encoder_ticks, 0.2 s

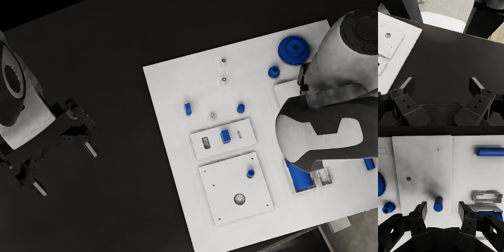R joints 1 2 -8 -161 3 164 44, 370 -299 68, 1 1 -100, -99 16 -1, 51. L joints -8 9 -3 -124 -12 106 115, 421 119 189, -46 -12 -88, -26 97 0, 85. Camera 168 33 1017, 28 -13 -95, -42 -91 0
2058,2068,1954,212,2078,3910,2553,51,1959,2147,2011,638,1912,3258,3353,85

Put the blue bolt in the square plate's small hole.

2060,2106,1957,233,2086,3919,2549,51,1959,2147,2011,638,1912,3258,3353,85
